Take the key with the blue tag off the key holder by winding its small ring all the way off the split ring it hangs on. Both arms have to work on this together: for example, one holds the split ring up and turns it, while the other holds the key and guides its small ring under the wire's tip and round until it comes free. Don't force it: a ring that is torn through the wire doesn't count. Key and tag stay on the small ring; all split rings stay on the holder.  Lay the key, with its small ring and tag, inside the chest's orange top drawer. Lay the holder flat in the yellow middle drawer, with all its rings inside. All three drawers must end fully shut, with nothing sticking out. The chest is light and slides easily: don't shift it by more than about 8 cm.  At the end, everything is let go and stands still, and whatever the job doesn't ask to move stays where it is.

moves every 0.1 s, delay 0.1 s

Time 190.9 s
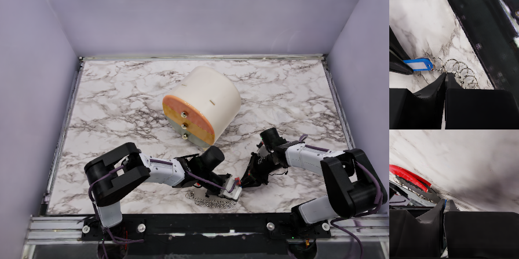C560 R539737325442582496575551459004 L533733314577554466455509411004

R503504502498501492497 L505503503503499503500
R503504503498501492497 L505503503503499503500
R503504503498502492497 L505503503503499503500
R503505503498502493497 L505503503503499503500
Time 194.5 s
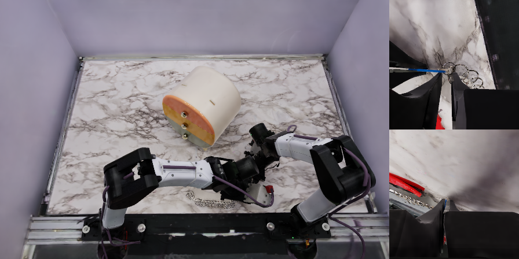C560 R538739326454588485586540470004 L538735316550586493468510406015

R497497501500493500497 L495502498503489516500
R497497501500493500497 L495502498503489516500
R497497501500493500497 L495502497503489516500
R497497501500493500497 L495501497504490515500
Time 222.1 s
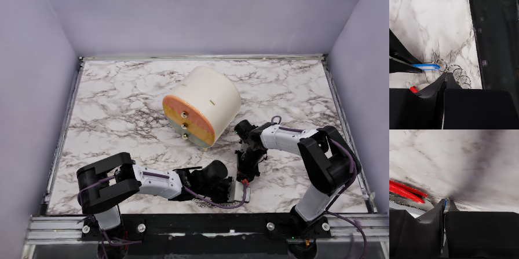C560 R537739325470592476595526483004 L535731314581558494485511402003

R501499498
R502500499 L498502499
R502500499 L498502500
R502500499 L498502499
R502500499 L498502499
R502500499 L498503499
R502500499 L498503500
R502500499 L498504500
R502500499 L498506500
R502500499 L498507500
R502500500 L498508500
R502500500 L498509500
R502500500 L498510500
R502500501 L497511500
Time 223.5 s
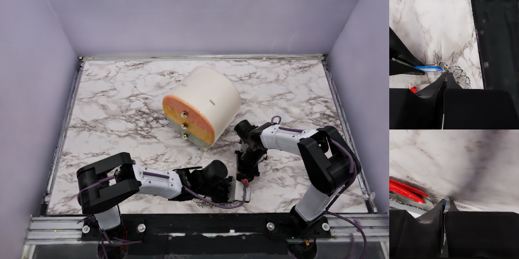C560 R536739325469592476595527483004 L535731314582557495485512402003

R502500501 L497512499
L497512499
L496512499
L496512499
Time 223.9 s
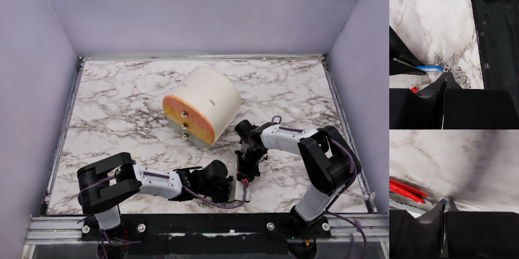C560 R537739325470592476595527483004 L536730314582557495485512402003

L496512499
L495512499
L495511499
L494509499499500503500
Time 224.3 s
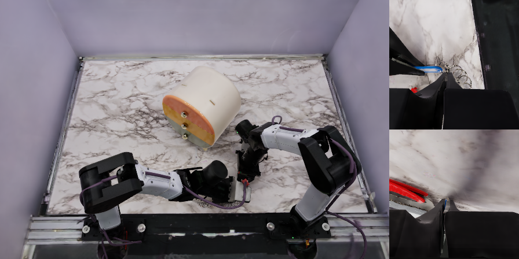C560 R537739325470592476595526483004 L536731314583556495485513402003

R498499500 L494509499499500503500
R498499500 L494508499499500503500
R498499500 L494507499499500503500
L495505499
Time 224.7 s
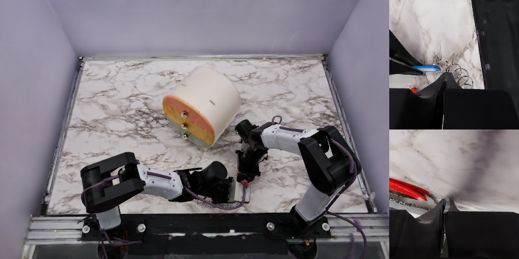C560 R537739326470592476595527483004 L536732314583556495485513402003

L496503500
L496503500
L496503500
L496503500
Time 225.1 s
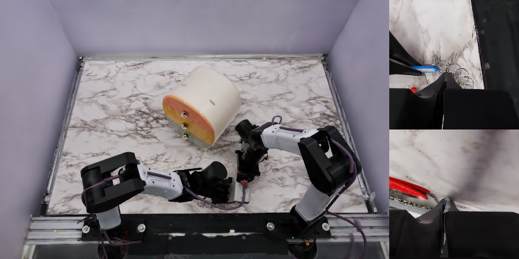C560 R537739325469592476595527482004 L536733314582556494485512402003

L497502499
L497502499
L498502499
L498501500
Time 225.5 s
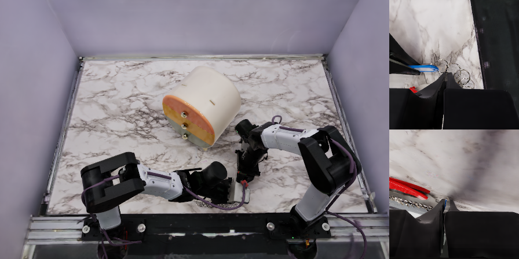C560 R537739326469592476595527482004 L536733314582557494485512402003

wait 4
R501500500
R502500501
R502500501
R502500502
R502501502
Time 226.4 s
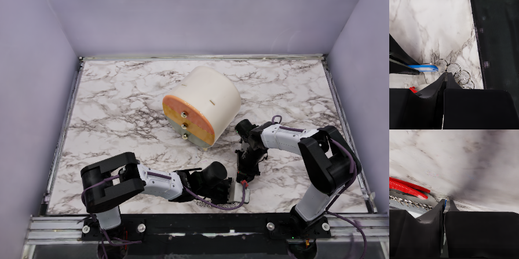C560 R537739326469592476595527482004 L535733314582557494485512402003

R502501503
R502501503
R502501503
R502501503
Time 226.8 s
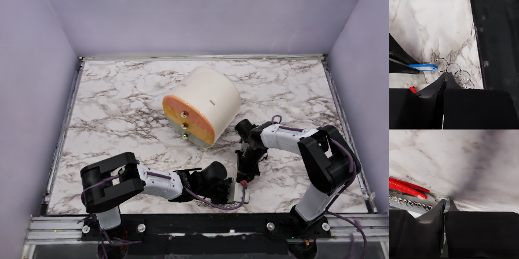C560 R537739326470592476595527482004 L535733314582557494485512402003

R502500503
R501500502
hold
hold
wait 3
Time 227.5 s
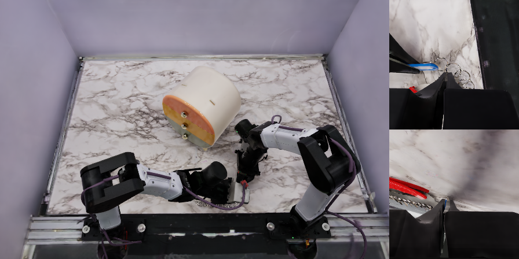C560 R537739326470592475595527483004 L535733314582557494485512402003

hold
L500500500500499503500
L500501500501499506500
R500499501 L501501501501499511500
R500499501 L502502500502499516500
R500499500 L502502500503498518500
R499499499 L503503499504498519500
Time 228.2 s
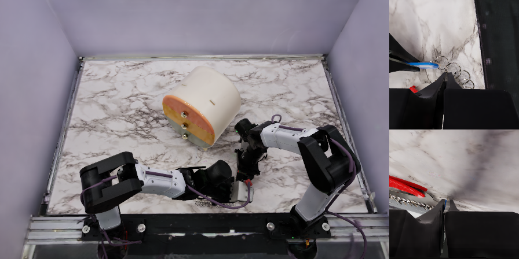C560 R537738326469592476595527483004 L535733314576565496486511402003

R499498499 L503505499504498520500
R499498498 L503506500504499520500
R499497498 L502506500503499520500
R499497498 L502506500503499520500
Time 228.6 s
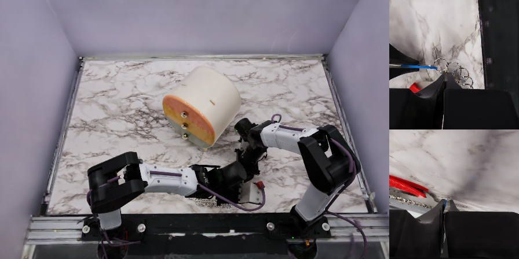C560 R536738326469592476595527483004 L536733314562578500485511402003

R499497498 L502505499503499517500
R499497498 L501505499503499515500
R499498498 L501504499502499509500
R499498498 L501504499502500506500
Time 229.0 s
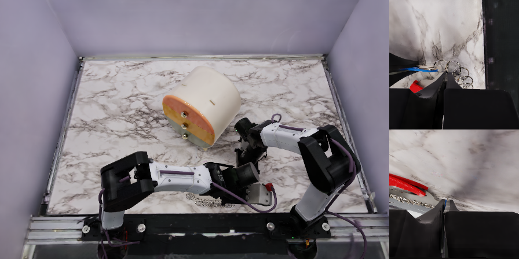C560 R536738327469592476595527483004 L536734315549587503485512402003

R500498498 L502504498501500503500
R500498498 L503504498
R500498498 L504503497
R500499498 L504503497
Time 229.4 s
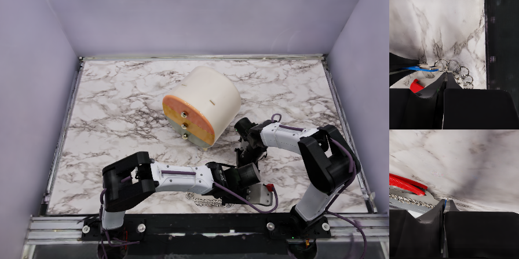C560 R536738327469592476595527483004 L536734315547588504485512402003

R500499498 L503504497
L502503498
L502503498
L501502498
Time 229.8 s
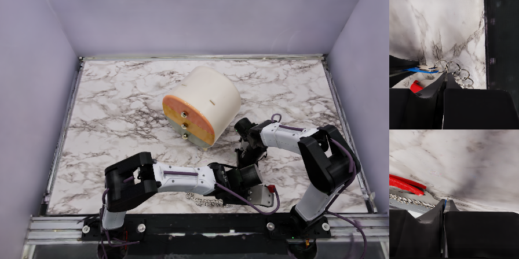C560 R537738326470592476595526482004 L537734315546589505484513402003

R499498499 L501502498
R499498500 L500501498
R499498500
R499498500
R499498500
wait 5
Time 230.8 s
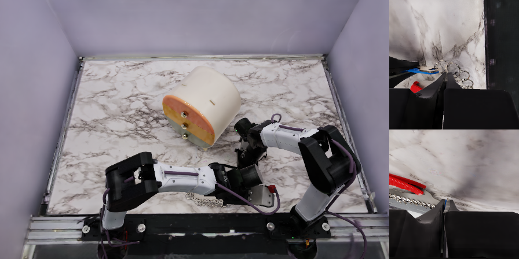C560 R537738326470592476595526483004 L537735315546589505485513402003

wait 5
R499500500
R500501501 L500501498
hold
R501502502 L500501498
R501502502 L500501498
R501502502 L500501498
R501503502 L500501498
R501503502 L499501498
R500502502 L499501498
R500502502
R500503502 L499501499
R500503502
R500503502
R500502501
R500502501 L499501499
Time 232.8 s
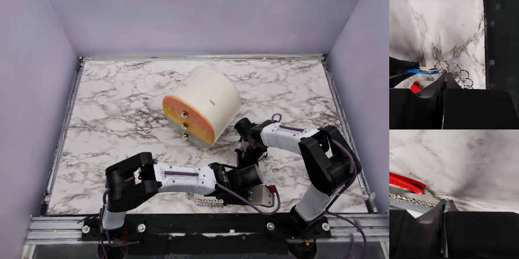C560 R537737326470592476595526484004 L537735315546589505485513402003

R500502500 L499501498
R500502500 L499501498
R500502500 L499501498
L499501499
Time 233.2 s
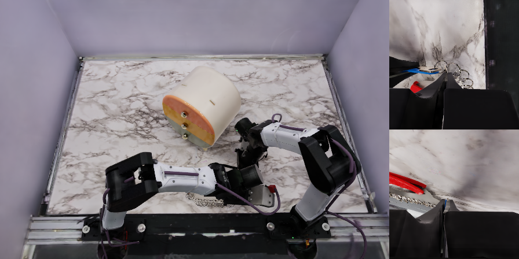C560 R537737326470592475595527483004 L537735315546589505485513402003

L499501499
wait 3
R501501501
hold
R502500500501500498497
R503500500
R504500499500500497497
R505500499500500496497
R505500499500500496497
R505499498500500496497
R505500499500500496497
R505500499501500496497
R505500499501500496497
R505500500501500496497
R505500500501500497497
R504499500
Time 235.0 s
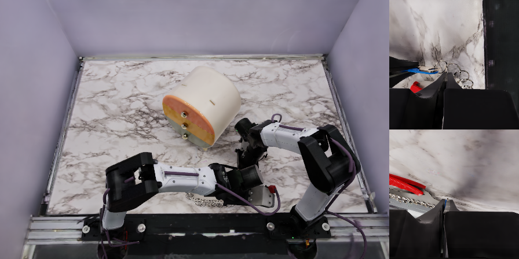C560 R537738326470592475595526482004 L537735314546589505485513402003

R503499500
R503499499
R502499500
R502499500
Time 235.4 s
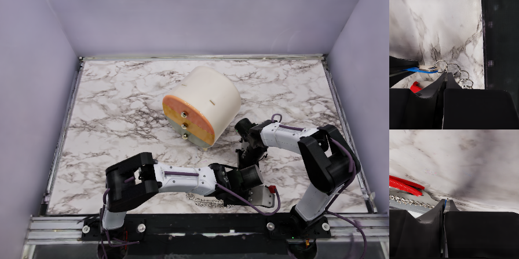C560 R538738326472593475595524482004 L537735314546588504484513402003

hold
hold
hold
hold
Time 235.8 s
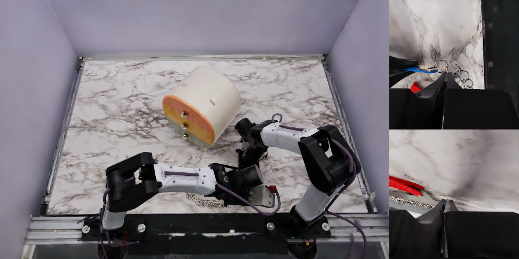C560 R538738326472593475595524482004 L538735314547588504484513402003

L498501500
L498501500
L498501500
L498501500501500503500
R499500500500500500497 L498501501501499506500
R500500499499500499497 L498501501502499510500
L498501501502498514500
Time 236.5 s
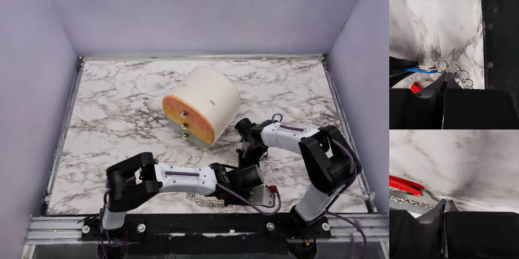C560 R538738326473593476596523482004 L538735314546589504484512402003

R499500499499500498497 L497501501503498517500
R499500499 L496501501504497518500
R498500500 L495501502504497516500
R497499500 L494501502504497513500
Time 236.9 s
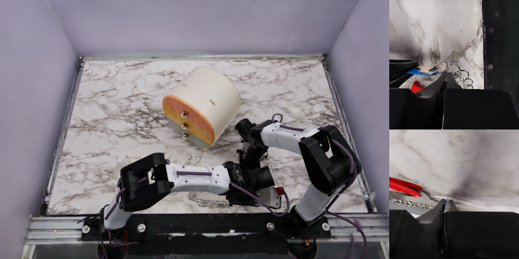C560 R539738326475594475596521483004 L539735314533594505483511402003

R497499501 L494500502503498509500
R497499501 L494500502503498506500
R498499502 L494500503503498504500
R498499502 L495500503503498504500
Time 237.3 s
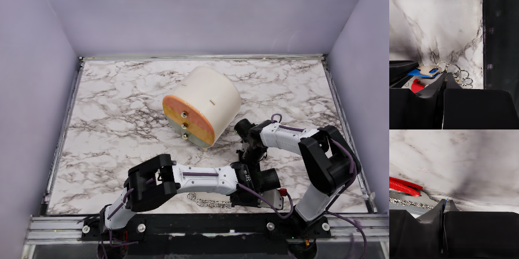C560 R539738325475594475596521483004 L539736314527596506483511402003

L495500502502498503500
L496500501502499503500
L496500501502499503500
L497500500501499503500
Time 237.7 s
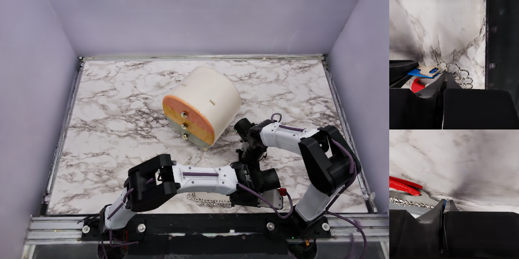C560 R538738326475594476596521483004 L539736315526596508484512402003

L497500500501499503500
L497500500
L497501500
L497501500
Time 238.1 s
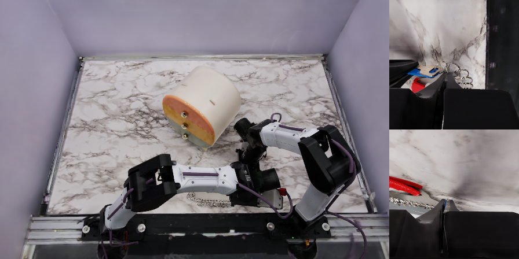C560 R538738326475594476596521483004 L538735315526596508484512402003

L498501500
R501501499 L498501500
L498501500
R503501498 L498500500
R503501498 L498500500
R504501498 L498500500
R505501497 L498501500
R505502497 L498500500
R506502497 L498501500
R506502497 L498501500
R506502497 L498500500
R505502497 L498501500
R505502497 L498500500
R505502496 L498501500
R505502496 L497501500
R505502496 L497501500
R504501497 L498501500
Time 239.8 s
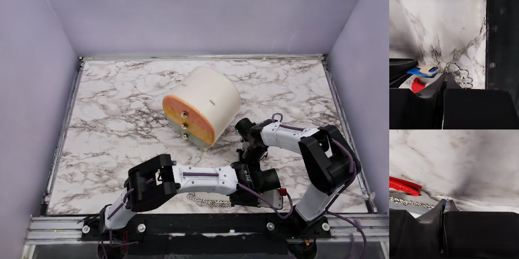C560 R539738326474593475596522482004 L539735315526596508483512402003

R503500498 L497500501
R503500498 L497500501
R503500499 L496500502
R502499499 L496500502
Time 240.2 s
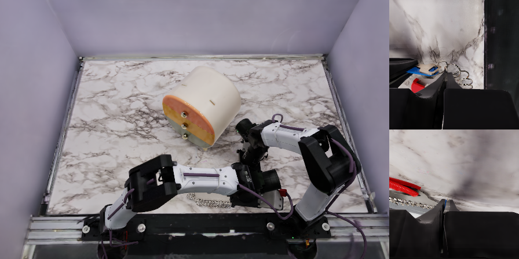C560 R539738325474593475596522482004 L539736314526596508483512402003

L496500502
L496500502
L496500502
L496500502
L497499502
L496500502
L496500502
L496500502
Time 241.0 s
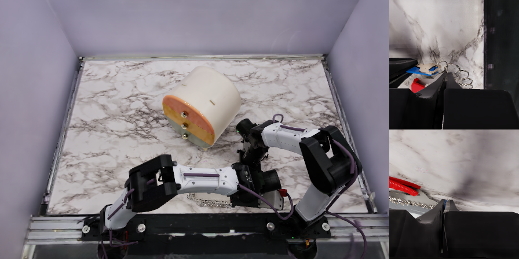C560 R539738325474593475596522483004 L539736314526596508483512402003

L496500502
L496500502
L496500502501499500500
R499500500 L496499502500500497500
R498501500 L496499502500500493500
R497501501 L495498502499501489500
R497501501500501501497 L495498502498501486500
R496501502500500502497 L495497502497502485500
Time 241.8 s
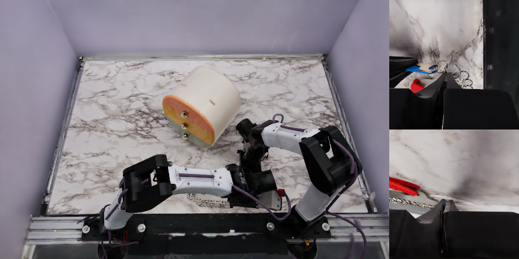C560 R540738325475593475596521482004 L539735314533594508484514402003

R495502502 L495497502496502485500
R494502503501500503497 L496497502496503485500
R493502503501500504497 L496497502497503485500
R493502503501500504497 L496497502497504485500
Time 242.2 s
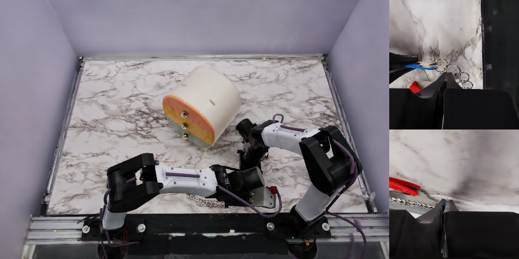C560 R540738325475593475596521482004 L538735314547588505486514402003

R492503503501500504497 L496497502498504485500
R492503504501500505497 L497496502498504485500
R491504504502500505497 L497496502498503484500
R491504505502500505497 L497496503498503484500
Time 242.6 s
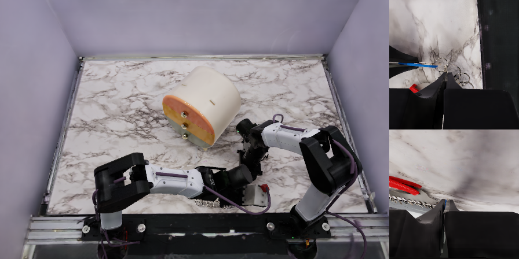C560 R539737325473593474596522482004 L537734314562579501486513402003

R491505505502500505497 L497496503498503486500
R491505505502500505497 L498496503499503488500
R492505505502500505497 L498496503500502493500
R492505505502500504497 L499496503500502496500
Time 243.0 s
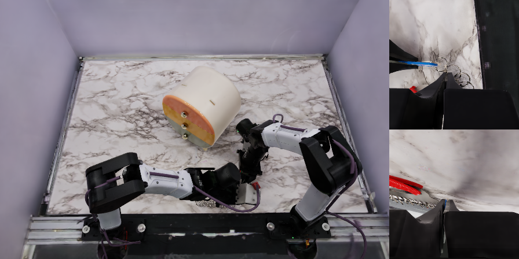C560 R539737325473593474596523482004 L536734314571570498486512402003

R492505505502500504497 L498497503
R492505505502500504497 L498497503
R493505504502500504497 L498497503
R493504504501500504497 L498497503
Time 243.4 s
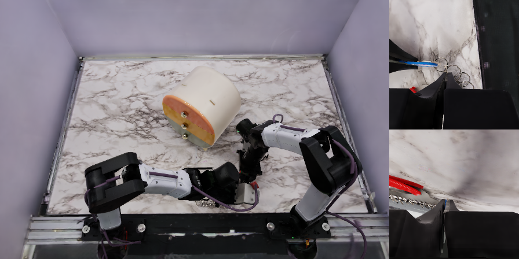C560 R539738325472593475596524482004 L536734313572569497485511402003

R494503503501500503497 L498498503
R494502502 L498498503
R495501502 L498498503
R495501502 L498498503
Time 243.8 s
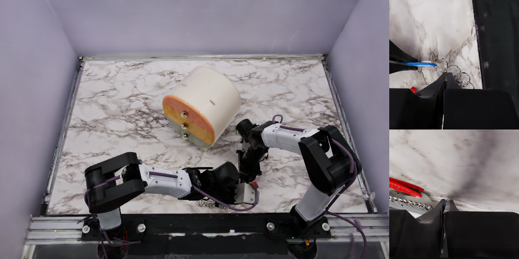C560 R538738325471593475595525484004 L536734313572569496485511402003

R496500502 L497498503
R496500502 L498498503
R496499502 L498498503
R497499502 L498498504
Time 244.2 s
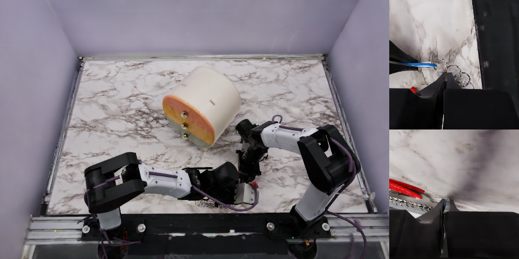C560 R538739326471592475595526483004 L536734313572569496485511402003

R497499501 L498498504
L498498504
L498498504
L498498504
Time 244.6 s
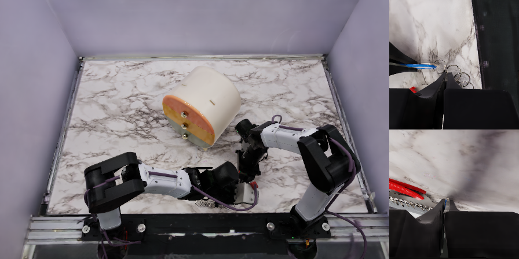C560 R537739326470592476595526484004 L536734313572569496484511402003

L499497504502500498500
L498497504502500496500
L499496504501500493500
L499495504501501491500
L501495504500501491500
